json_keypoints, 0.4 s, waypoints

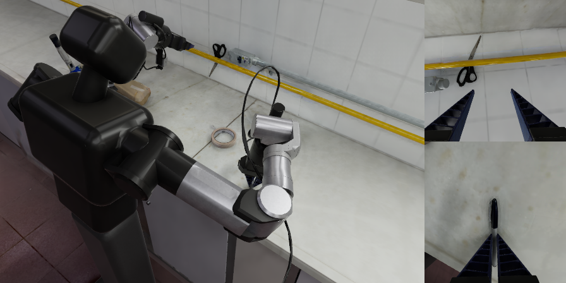R 314 -312 14, 7 23 -97, 46 -87 -17, 10. L 622 231 217, 82 5 -57, -1 100 8, 72. Camera -342 -653 907, 57 44 -69, 61 -79 0
{"right": {"points": [305.2, -339.9, 130.4, 307.2, -299.0, 16.6, 321.0, -325.1, 11.5]}, "left": {"points": [524.0, 225.2, 285.3, 622.1, 277.1, 220.3, 622.6, 185.0, 213.2]}}

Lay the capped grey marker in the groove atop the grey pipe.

{"right": {"points": [311.5, -332.2, 198.1, 321.7, -300.6, 82.3, 332.3, -317.5, 80.4]}, "left": {"points": [524.1, 225.2, 285.3, 622.1, 276.6, 220.2, 622.6, 185.5, 213.2]}}
